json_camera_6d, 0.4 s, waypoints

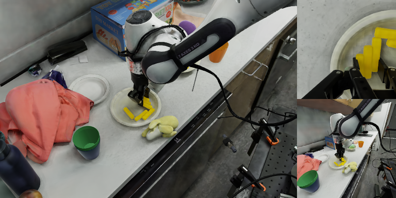R -19 3 1023, 2 64 76, -54 65 -53, 32. Camera 802, -1 -64 -77
{"arm": {"position": [-0.019, 0.003, 1.023], "rotation": [0.839, 0.403, -0.366, -0.544, 0.649, -0.532], "gripper": 0.032}}

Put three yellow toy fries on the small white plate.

{"arm": {"position": [-0.173, -0.055, 1.029], "rotation": [0.587, 0.700, -0.408, -0.795, 0.403, -0.453], "gripper": 0.000}}
